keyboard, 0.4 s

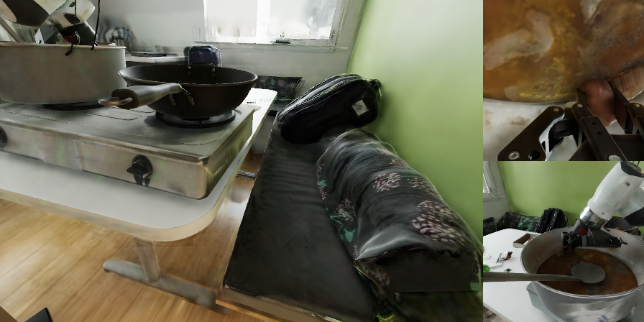R -433 96 740, 24 81 53, -59 -31 74, 32. Camera 287, 2 50 87, 100 -5 0

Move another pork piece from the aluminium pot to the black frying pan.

> a4 r51 s26 k1 x32
